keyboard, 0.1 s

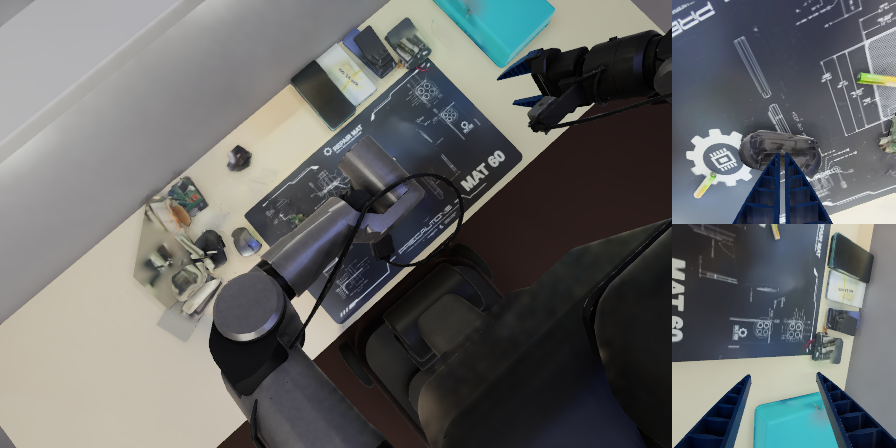R 328 688 329, -46 86 22, -67 -50 54, 59. L 47 815 122, -4 100 -2, -95 -4 -32, 3. Camera 883, -1 99 10, 100 1 0

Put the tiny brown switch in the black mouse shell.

R> a7 f7 s1 i2 q6 l3 x1 L> d6 f5 w6 e2 x3
